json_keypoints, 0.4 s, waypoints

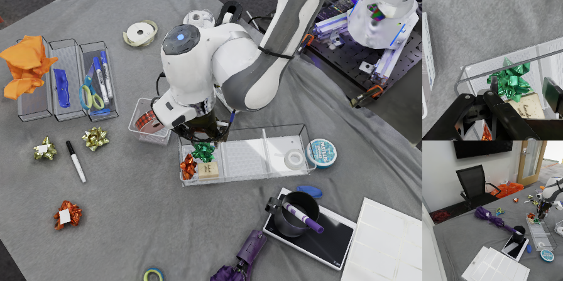R 605 -52 54, -2 13 -99, -59 80 12, 56. Camera 863 257 863, -30 -34 -89, -75 66 0
{"arm": {"points": [608.2, -67.8, 173.0, 628.0, -82.8, 49.5, 582.6, -21.9, 58.5]}}

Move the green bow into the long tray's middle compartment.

{"arm": {"points": [616.6, -66.8, 150.4, 639.5, -80.4, 27.4, 595.3, -19.3, 35.8]}}
